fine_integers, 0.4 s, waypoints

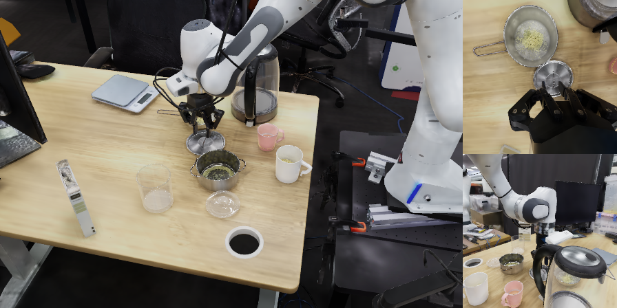R 611 -48 46, 1 -1 -100, -100 9 -2, 39. Camera 314 852 842, 16 -71 -69, -98 -22 0
61052,-4780,4635,-21104,23211,-264,3930

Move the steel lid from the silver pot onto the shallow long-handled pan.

60117,-4908,3155,-21246,23277,191,3965
